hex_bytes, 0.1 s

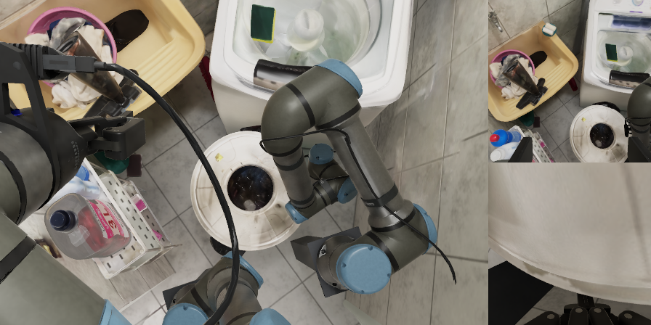R 256 1472 84, 3 89 -45, 21 43 88, 0. L -178 440 125, 1 87 49, 100 0 -4, 87. Camera 1970, 0 99 16, 100 0 0

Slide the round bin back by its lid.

81F8007FC800800800FFA80080080080080080001B
